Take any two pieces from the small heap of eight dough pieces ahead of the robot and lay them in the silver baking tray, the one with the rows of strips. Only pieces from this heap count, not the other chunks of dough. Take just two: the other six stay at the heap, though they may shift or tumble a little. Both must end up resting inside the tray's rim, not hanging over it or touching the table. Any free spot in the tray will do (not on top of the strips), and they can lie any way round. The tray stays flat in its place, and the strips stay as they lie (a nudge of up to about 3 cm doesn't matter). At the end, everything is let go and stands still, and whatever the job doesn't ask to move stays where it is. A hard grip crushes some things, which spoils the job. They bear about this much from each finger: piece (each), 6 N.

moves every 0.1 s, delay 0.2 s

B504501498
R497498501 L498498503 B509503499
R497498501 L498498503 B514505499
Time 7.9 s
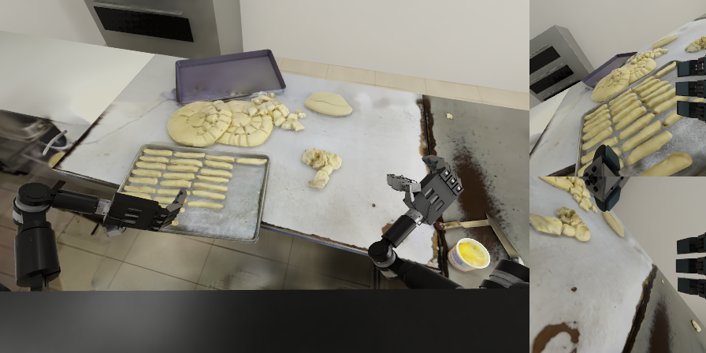C555 R620676374480574565402489482114e614639266 L395688358469533589595504532114e381638268 E500556

R498499500 L499499502 B517506500
B518507500
R499499501 B519507500
B519507500
B519507500
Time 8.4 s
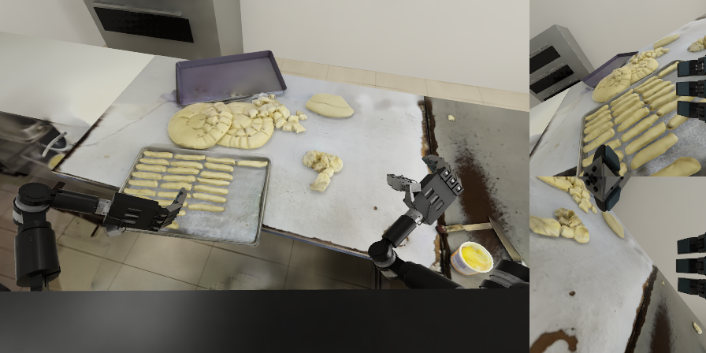C555 R614677380480574565402489482114e608639271 L389688363468533589595504532114e376638272 E500556

B519507500
B518507500
B518507500
B518507499
B518507500
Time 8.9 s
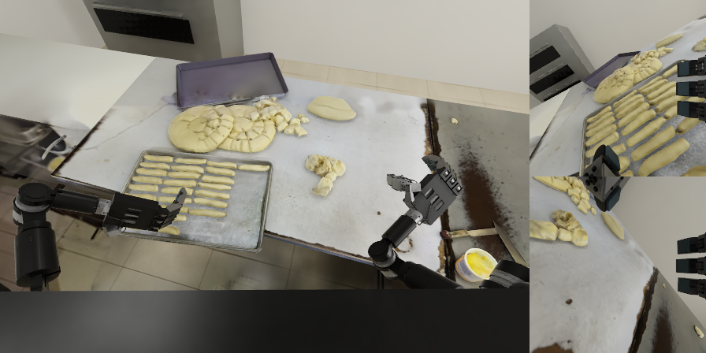C556 R621686369480574565402489482114e615648260 L397697353469533589595504532114e383647262 E500556

B519507500
B519507500
B519507500
B519507500
B519507500
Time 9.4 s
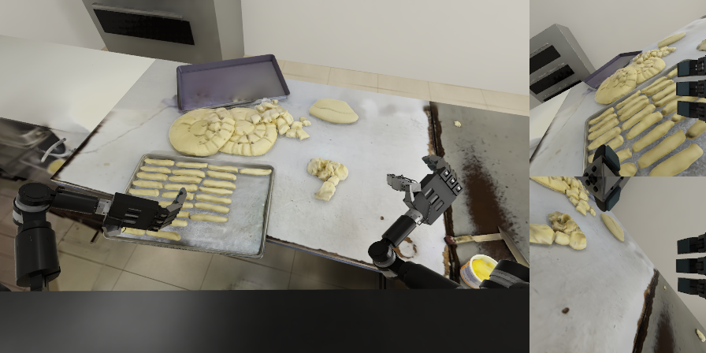C556 R619681374480574565402489481114e614643265 L395692357468533589595504532114e381643266 E500556

B518507500
B518507500
B518507500
B518507500
B519507500
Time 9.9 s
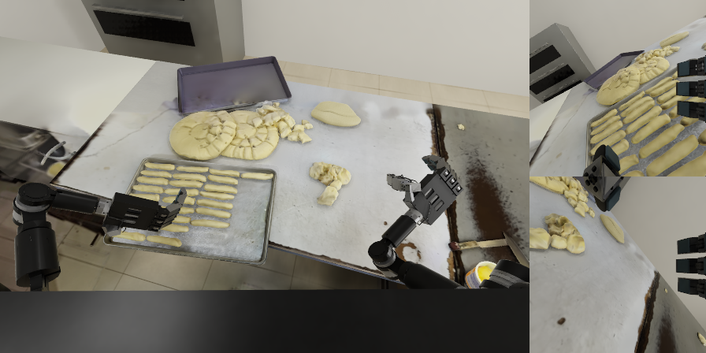C556 R619682375480574565402489482114e613644267 L394693360469533589595504532114e381644269 E500556

B519507500
B519507500
B519507500
B519507500
B518507500
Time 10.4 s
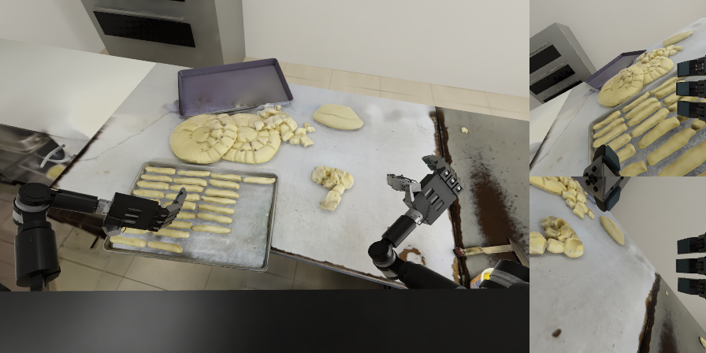C555 R621678376480574565402489482114e615640267 L397689360469533589595504532114e383640269 E500556

B518507500
B518507500
B518507500
B519507500
B519507500
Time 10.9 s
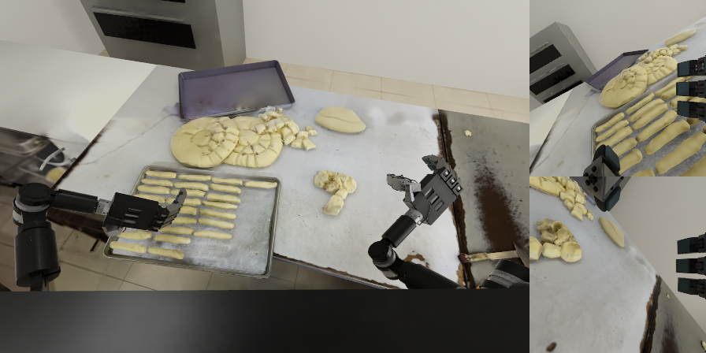C556 R620680374480574565402489482114e613642266 L395691359469533589595504531114e381642268 E500556

B519507500
B519507500
B519507500
B518507500
B518508500
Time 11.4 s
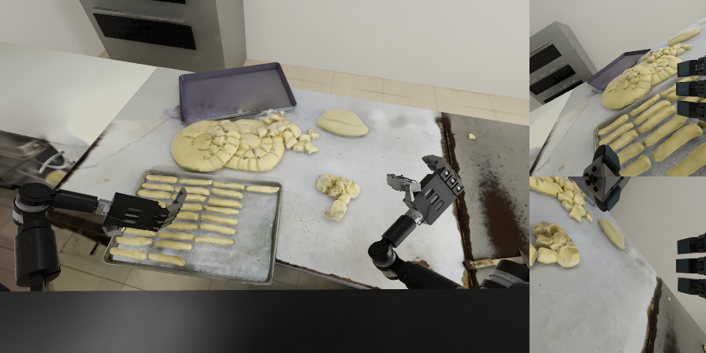C555 R620681375480574565402489481114e615643266 L396692358468533589594504533114e382643267 E500556

B514506500
B509504500
B505502500
hold
hold
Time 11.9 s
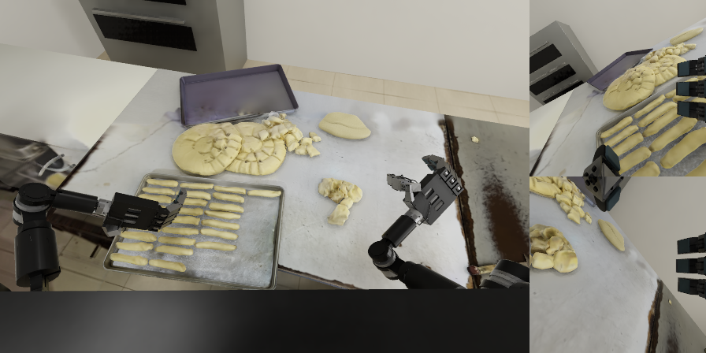C556 R620685373480574565402489482114e614647264 L395696357469533589595504532114e382647265 E500556

hold
R498504502498499499500e500500501
R493514508494496498500e500500504
R487527515488492496500e501499507
R483539519483489494500e501499510
R481547518479487492500e501499513
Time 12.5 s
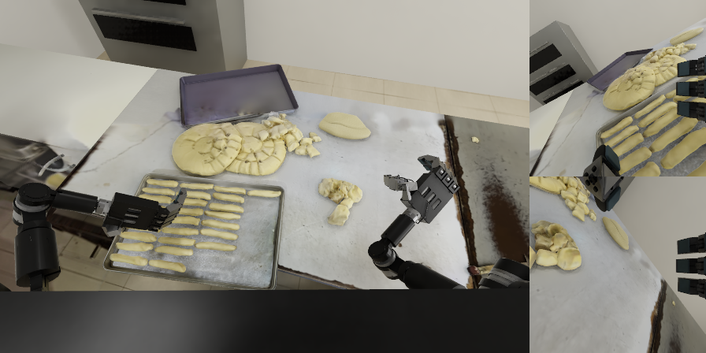C556 R617691376479580556403490477114e614647266 L395696357469533589595504532114e382647265 E500556

R482553515477486490500e501498514
R485554511477486489500e501498516
R489552507477486489500e501498515
R494547502479487489500e502497513
R499539498482489490500e502498511
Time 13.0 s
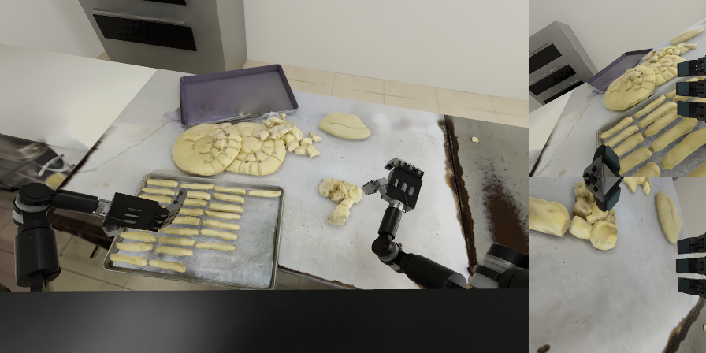C556 R608719382487598513410494456114e614646273 L395696357469533589595504532114e382647265 E500556

R501528498486492493500e501498508
R502517498492495495500e501499505
R501506499497498498500e500499503
hold
hold
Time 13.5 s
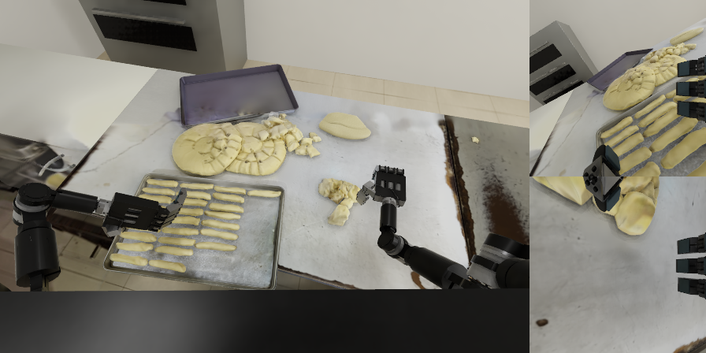C556 R608732381499600491416494446114e614645277 L395696357469533589595504532114e382647265 E500556

hold
hold
R500505500508500499491
R500511500516500498491
R495512500509499497500
R493512502501498498500e480510507
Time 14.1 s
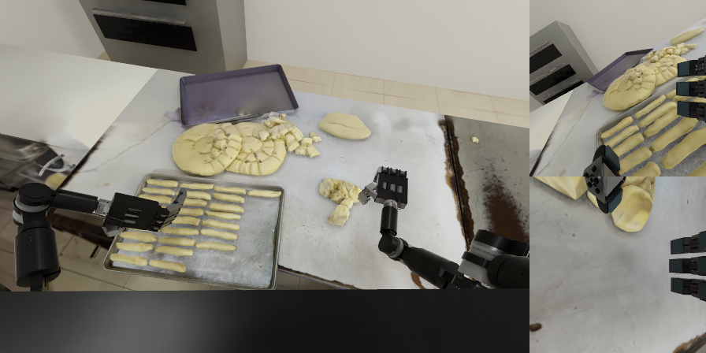C556 R611734381499600502415500448106e608646279 L395696357468533589595504532114e382648266 E500556

R497514501498499500500e494507505
R499515500497500500500 L500497500
R499513500497500500500 L500496500
R500513500497500500500 L500496499
R500514500497499501500e504509500 L499496499
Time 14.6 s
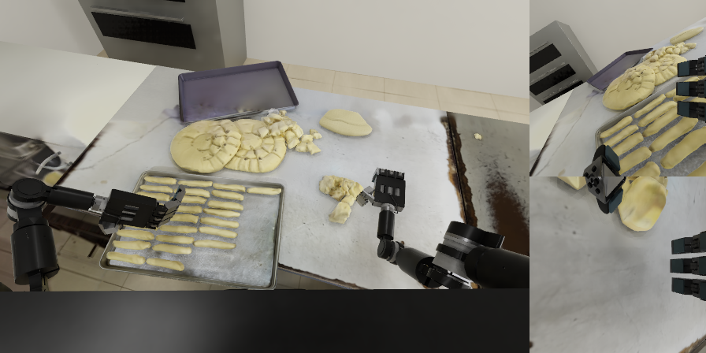C556 R612731380501600500416501446106e601640281 L399688356469532589595504532114e385643266 E500556

R499515500497499501500e506510499 L500498500
R499514500497500500500 L500498500
R500513500497500500500 L500497500
R495509503 L500497500
R492506505 L500497500
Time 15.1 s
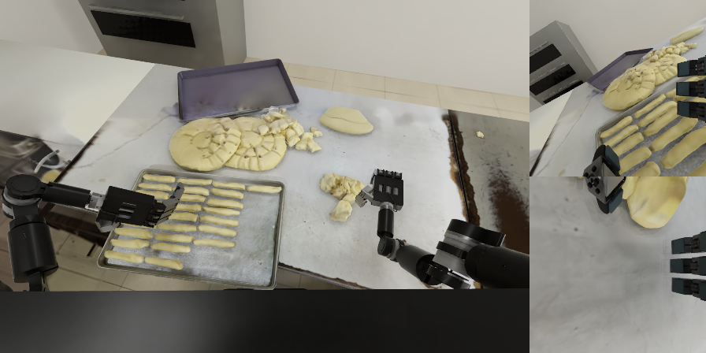C556 R610735380500600495416497446106e600640282 L397684356469532589595504532114e383644267 E500556

R492504505499500501500 L500497500
R492503505 L500498500
R493501505 L500497500
R493501504e490498507 L500497500
R493500504 L500498500
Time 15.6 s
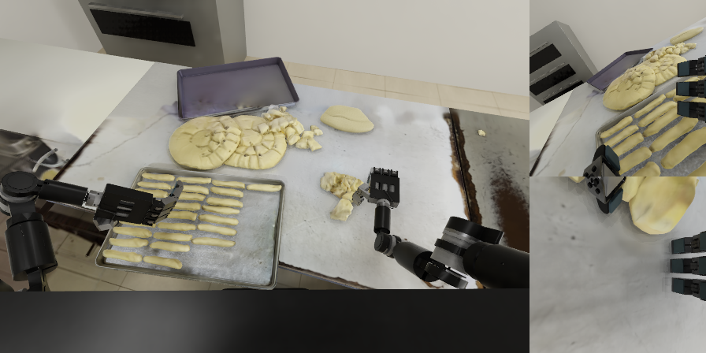C556 R608732384500600493416496445106e599637286 L398679356468532589594504532114e384641267 E500556

R493500504500500500495
R495500503500500500495
R495501503
R495501503
R496501503
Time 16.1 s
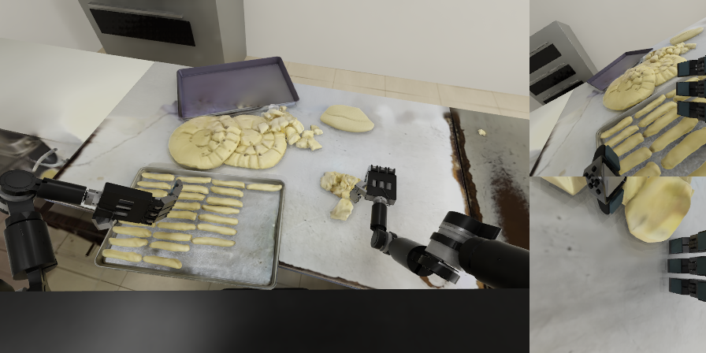C556 R605731386500600493416496445100e596636288 L398678356468532589594504533114e384641267 E500556

R496501502
R497500502
R498500502500500500486
R499501503500500500486
R499502503
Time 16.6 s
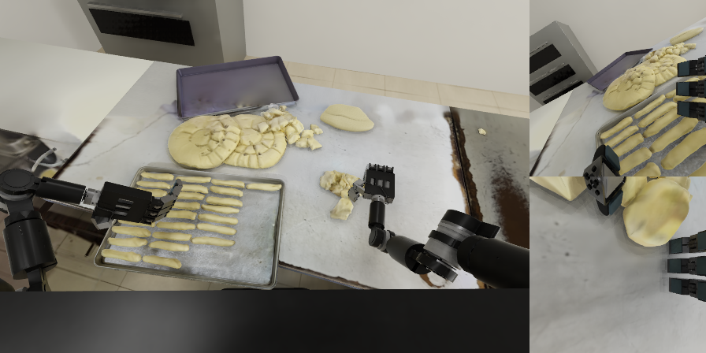C556 R602729388500600493416496445083e594635290 L396677357468532589595504532114e383641269 E500556

R500501503
R500501503
R499501502
R499501502500500500486
R500501502500500500486
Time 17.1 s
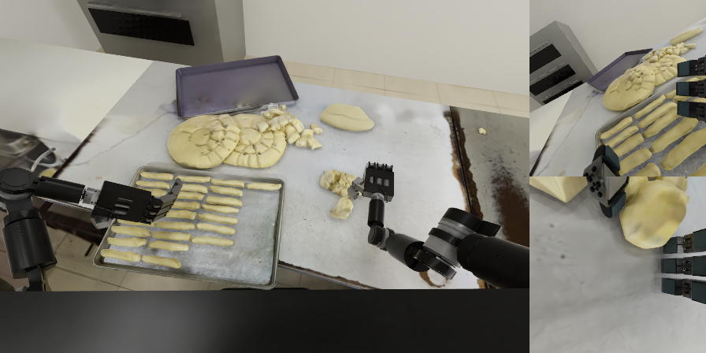C556 R602729390500600493417496445085e594635291 L396676357468532589594504532114e383641269 E500556

R500501503
R499501503
R499501503
R500501502
R500501501500500500492
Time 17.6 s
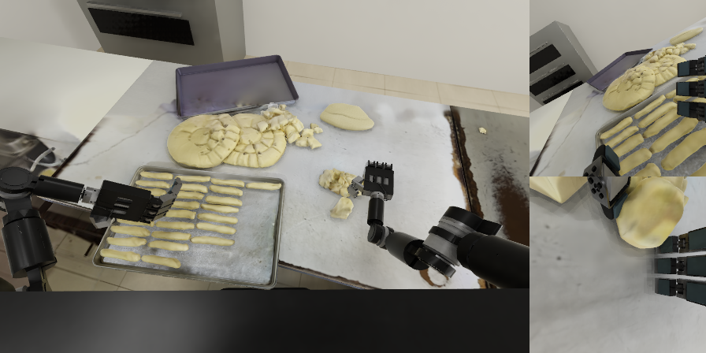C556 R601728391500600493417496445070e593634292 L396675357468532589594504533114e383641270 E500556

R499501501500500500491
hold
hold
hold
hold
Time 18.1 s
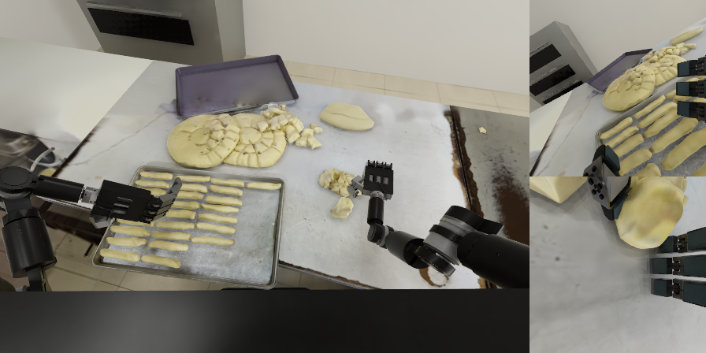C555 R600729390500600493416496446061e593635291 L395676357469532589595504532114e381642270 E500556

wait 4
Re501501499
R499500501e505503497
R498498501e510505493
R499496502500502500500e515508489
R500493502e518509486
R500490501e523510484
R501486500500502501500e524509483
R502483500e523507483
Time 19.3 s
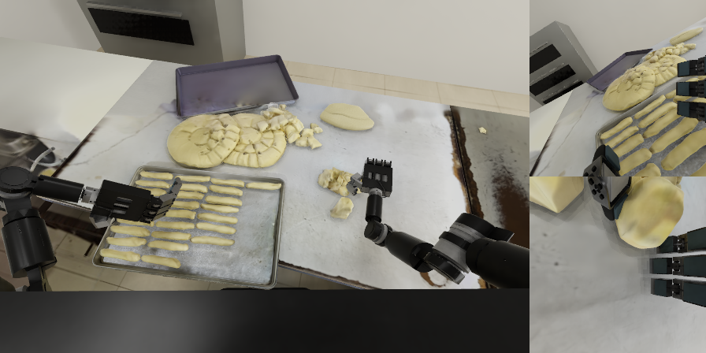C555 R599726391500600493416496446061e599638286 L395676358469532589595504532114e381642270 E500556

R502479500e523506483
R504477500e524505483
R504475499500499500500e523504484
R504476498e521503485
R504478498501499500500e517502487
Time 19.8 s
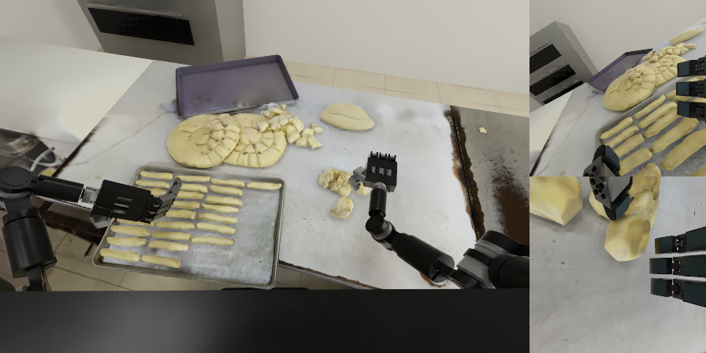C555 R599715391500600492415496447061e610641279 L395676358469532589595504532114e381642270 E500556

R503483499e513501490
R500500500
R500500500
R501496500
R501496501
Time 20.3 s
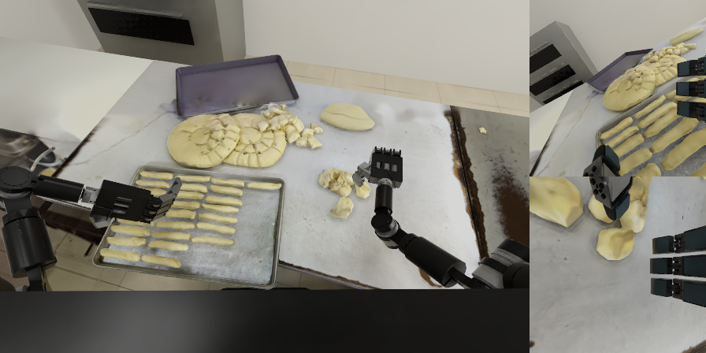C555 R600711389499600492416495446061e615641275 L395676358469532589595504532114e381642270 E500556

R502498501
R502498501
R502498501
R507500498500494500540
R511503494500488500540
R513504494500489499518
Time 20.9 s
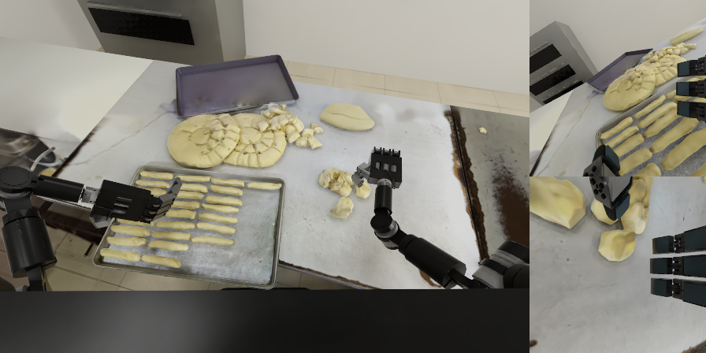C555 R599709390498600493418494443088e619640274 L395676357469532589595504532114e381642270 E500556

R512504494500488499505
R512504493500486499500
R513504495500489498500
R511506496501490498500
R510508496501489499500
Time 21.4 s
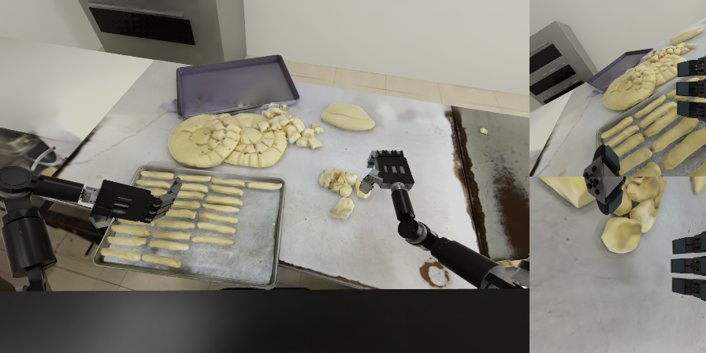C555 R606712386500600493432495427106e635637273 L395676358469532589595504532114e381642270 E500556

R509507497500491498500
R506509499500495498500
R502512500
R501513500
R500513500
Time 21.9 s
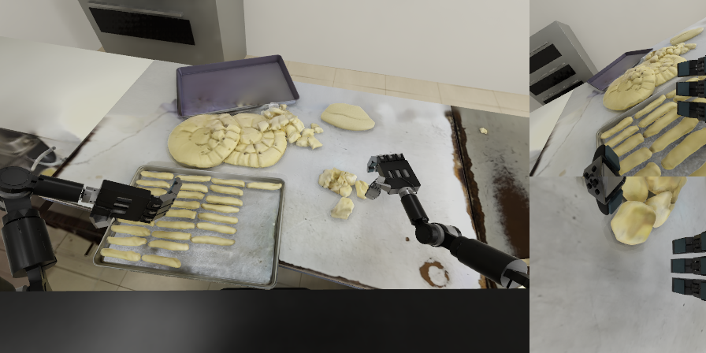C555 R609718384502600492442495419106e641634276 L395676358469532589595504532114e381642270 E500556

R500511500
R499510500
R499511501
R499510501
R498509501501499500500
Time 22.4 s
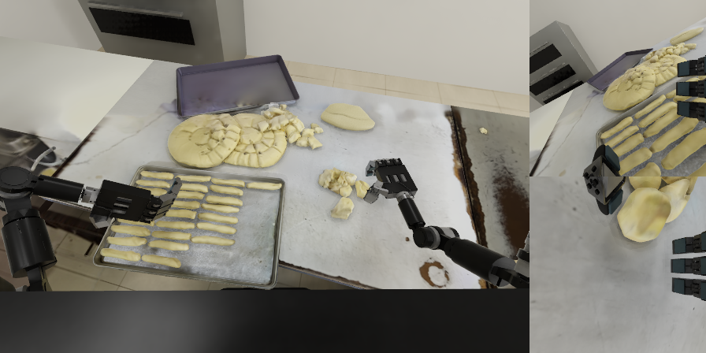C555 R609724383502600493442495419106e636635279 L395676358469532589595504532114e381642270 E500556

R499508501
R499508500
R499507500
R496504501500499499495
R494502502500499500495
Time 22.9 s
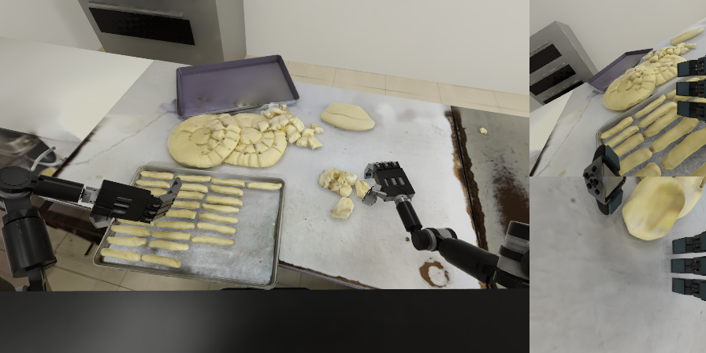C555 R609728384502600493442495419106e630637281 L395676358469532589595504532114e381642270 E500556

R494501502e490503498
R495501502e491503497
R496502501
R496502501
R496501501
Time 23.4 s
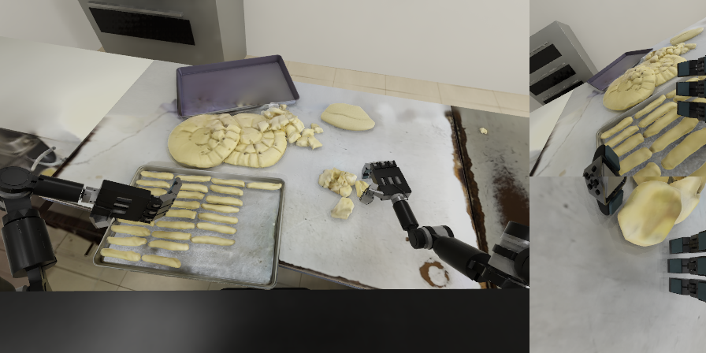C555 R607729385502600494443496418100e626638282 L395676358469532589595504532114e381642270 E500556

R497500502500500500486
R498500503500500500486
R499500503
R499500503
R499500503
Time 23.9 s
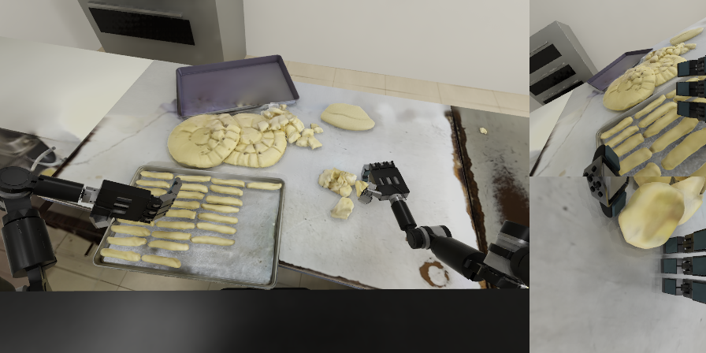C555 R606729386501600494443496418086e624638282 L395676358469532589595504532114e381642270 E500556

hold
R499500502500500499486
R498501502500500500486
R498501503
R499500503
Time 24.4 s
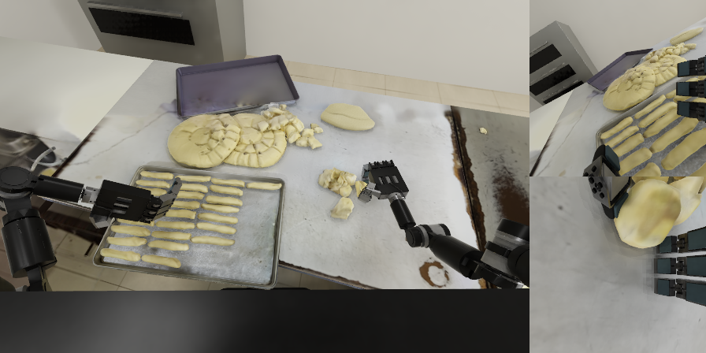C555 R605729387502600494442496418070e623638284 L395676358469532589595504532114e381642270 E500556

R498500503
R499500502
R499500501500500499492
R499500501500500499492
hold
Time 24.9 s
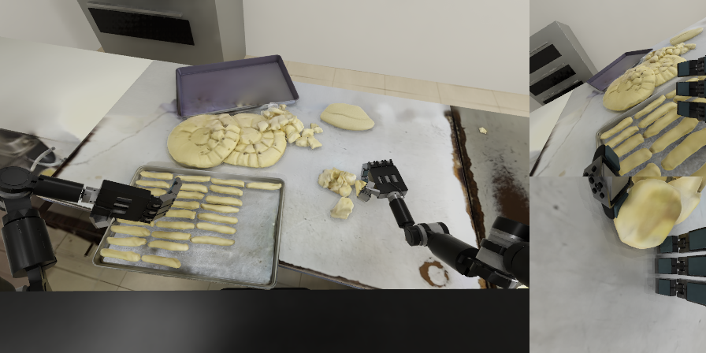C555 R605730388502600493443496418062e621638285 L395676358469532589595504532114e381642270 E500556

hold
hold
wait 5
R500501500500500500514
R500501500500500500514
hold
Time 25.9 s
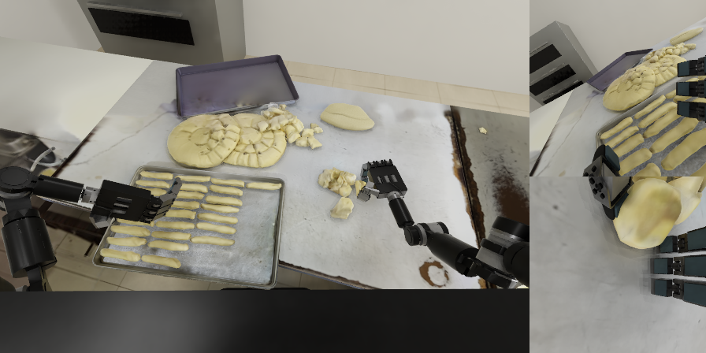C555 R605729388502600494442496418070e621638285 L395676358469532589595504532114e381642270 E500556

hold
hold
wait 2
R500501500
R500502500
R500503500
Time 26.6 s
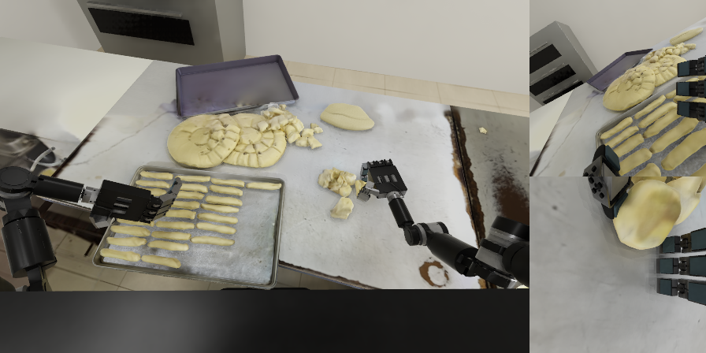C555 R605729388502600494442496418074e620638285 L395676358469532589595504532114e381642270 E500556

R499504500
R499503500
R500502500500500500488
R500501500500500500488
hold
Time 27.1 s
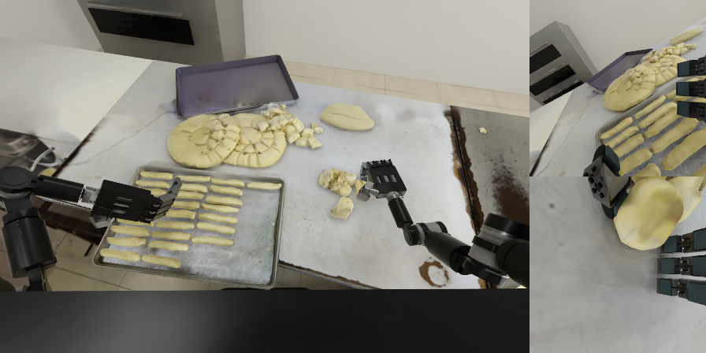C555 R605730389502600494442496419062e618638287 L395676358469532589595504532114e381642270 E500556

hold
hold
hold
hold
hold
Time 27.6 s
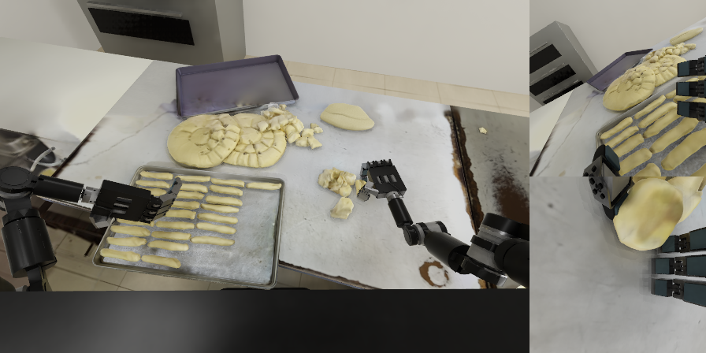C555 R605730389502600494442496418062e619638286 L395676358469532589595504532114e381642270 E500556

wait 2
R500496500
R500493500
R500491500
R502490501
R500494500
R502498500
R500500500
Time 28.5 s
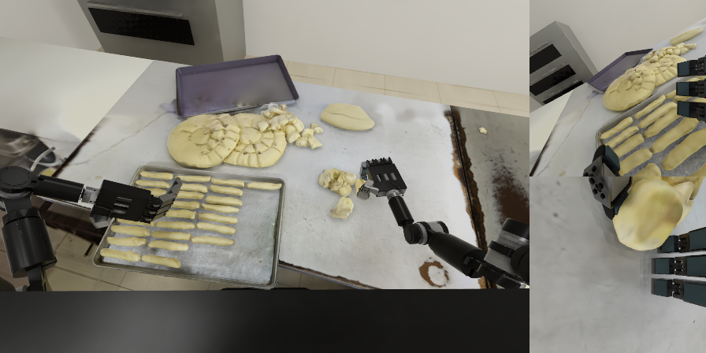C555 R604727388502600494443496418062e625637283 L395676358469532589595504532114e381642270 E500556

hold
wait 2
R500488500
R500477500
R502473500
R502473499
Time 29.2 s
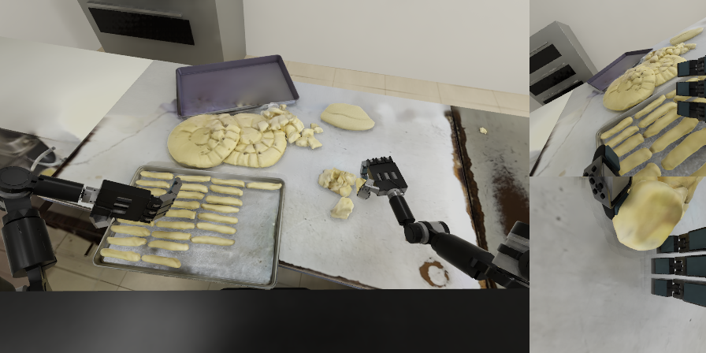C555 R603722388503600494443496418062e630637280 L395676358469532589595504532114e381642270 E500556

R502473500
R502474500
R501485500
R500496499
hold
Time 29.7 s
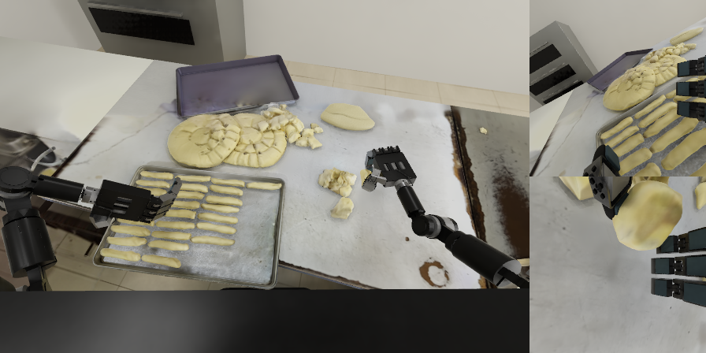C555 R604709388502600494443496418062e639635274 L395676358469532589595504532114e381642270 E500556

hold
hold
hold
R498501500e500500501
R491502498500498501500e498501500
R480503495500496501500e494503498
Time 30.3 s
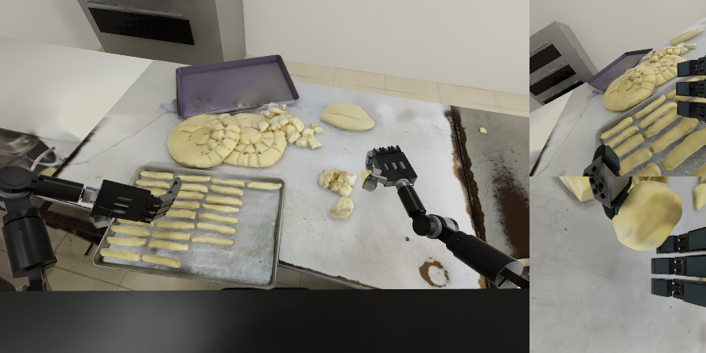C555 R604710387503600493443496418062e639635274 L395676358469532589595504532114e381642270 E500556

R471503493501494500500e490505497
R461504490501493501500e486507496
R455504487501492500500e483508495
R448504484501491501500e480508494
R443504481501490501500e478508493
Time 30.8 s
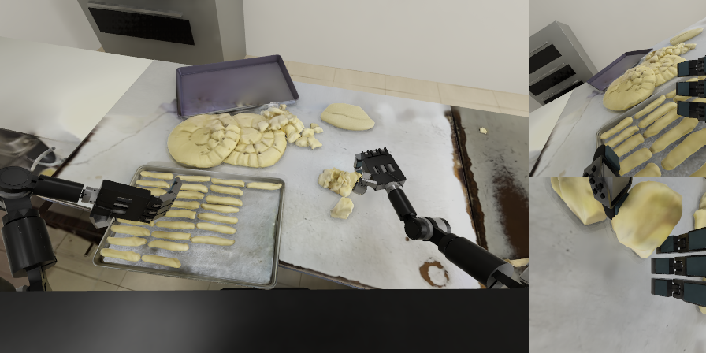C555 R588711384502600495452496412062e633637272 L395676358469532589595504532114e381642270 E500556

R440504478501489500500e475508492
R437504475500489501500e473508490
R436503473500489501500e472507489
R436502471501489500500e471506489
R438501469501489500500e471505488
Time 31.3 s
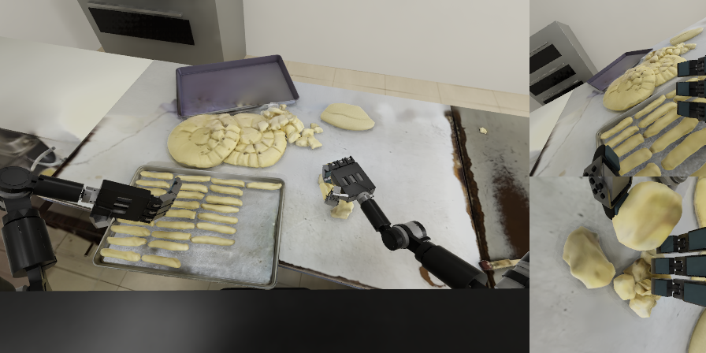C555 R556713372501600496470496405062e621641268 L395676358469532589595504532114e381642270 E500556

R439500468500489500500e470504487
R442500468500490500500e470503486
R445500468501490500500e470501486
R448499468500491499500e471500485
R452498469500492498500e472499485
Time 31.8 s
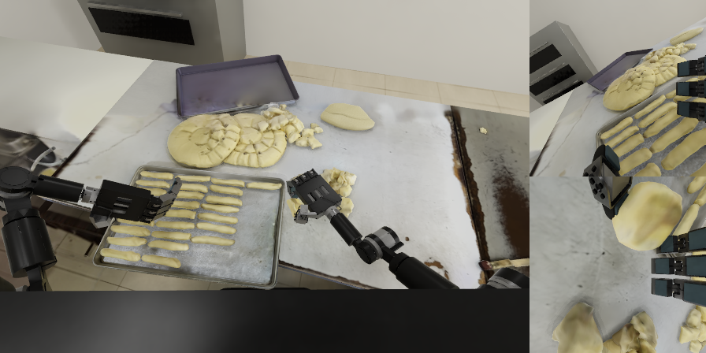C555 R525713355501600497489497401062e606643261 L395676358469532589595504532114e381642270 E500556

R456498470500492499500e474498486
R461498471500493499500e476497486
R466498474500494499500e477496487
R470498477499495499500e479496488
R475498480499495498500e482496490
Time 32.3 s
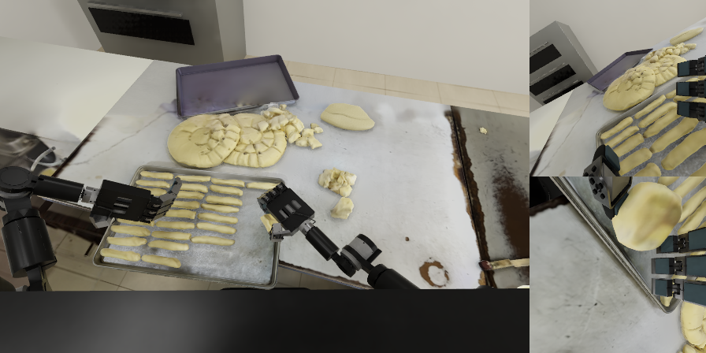C555 R503712340503600497502497400062e593642254 L395676358469532589595504532114e381642270 E500556

R479498483499496499500e485496492
R484499486500497499500e488497493
R488499490e492498495
R493500494e495499498
R497500498e498500499
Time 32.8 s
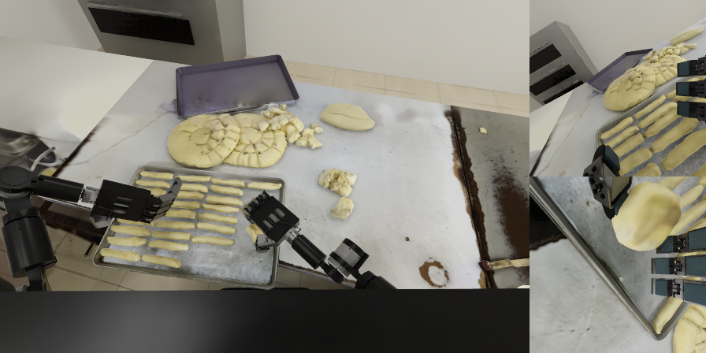C555 R494711332506600497508496400062e586640250 L395676358469532589595504532114e381642270 E500556

hold
hold
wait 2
R500506500
R500512500
R500514500
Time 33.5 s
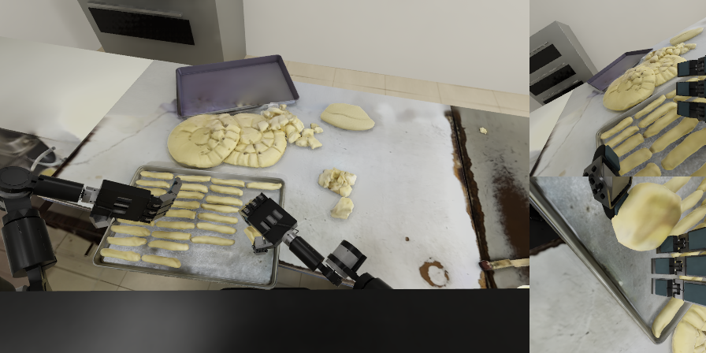C555 R493712331506600496508496400062e584640250 L395676358469532589595504532114e381642270 E500556

R500514500
R499511501500499500500
R499511501
R500513501
R500514501
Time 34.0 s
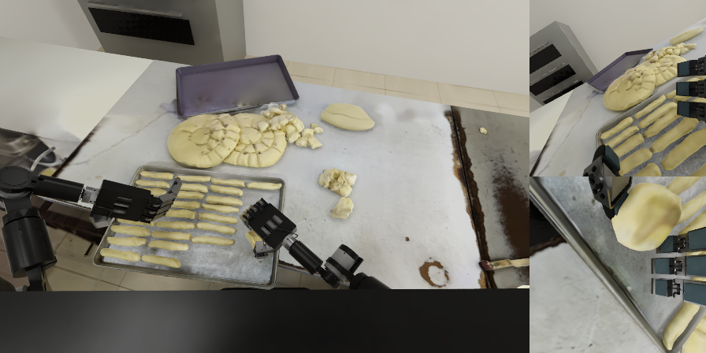C555 R493719331506600496509496401062e581639255 L395676358469532589595504532114e381642270 E500556

R499513501
R499510501
R499504501500500500514
R500501501500500500514
hold
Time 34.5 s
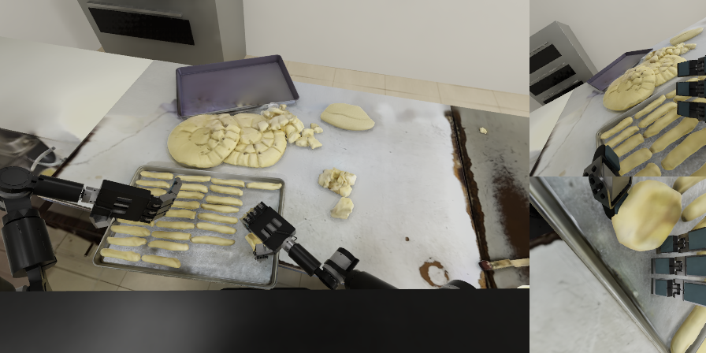C555 R493725331506600496509496401071e579638261 L395676358469532589595504532114e381642270 E500556

hold
hold
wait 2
R504499498500500500517
R508499495500500500517
R506493496
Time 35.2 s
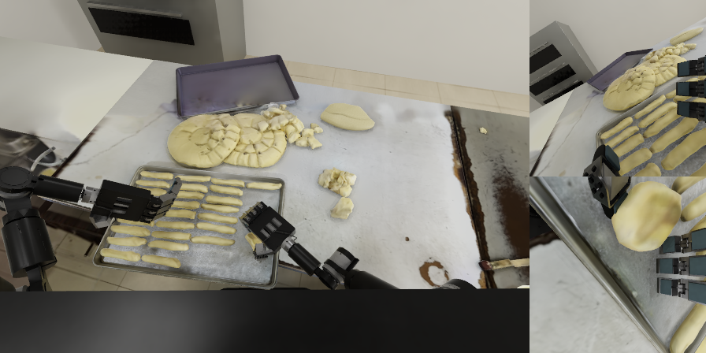C555 R493724331505600496509496400087e579638259 L395676358469532589595504532114e381642270 E500556

R502487498
R500468500
R501454499
R501449498
R502450498
